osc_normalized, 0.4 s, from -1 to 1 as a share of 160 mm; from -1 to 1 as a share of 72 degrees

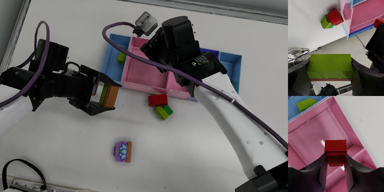R 481 22 127, 50 48 -72, 81 -55 19, 31. L 326 133 149, 20 -62 -76, 92 -14 36, 63. Camera 187 21 746, 25 4 -97, 17 -99 0

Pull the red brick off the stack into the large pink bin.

[0.044, 0.012, -0.379, -0.001, -0.001, 0.006, 1.00, -0.003, -0.002, 0.003, 0.000, 0.000, 0.000, 0.51]
